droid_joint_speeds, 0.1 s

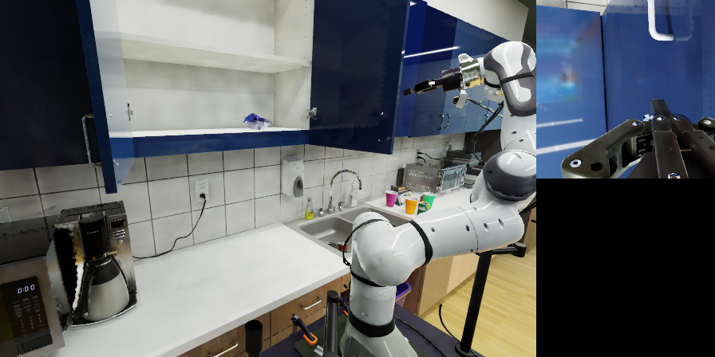R joints 45 -73 -49 -74 -13 92 -46, 231 -462 805, 89 38 -25, -38 92 3, 0. Camera -344 566 720, 81 -54 -24, -56 -83 0

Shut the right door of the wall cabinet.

[-0.24, -0.10, 0.12, -0.48, 0.14, 0.15, 0.07, 1.00]
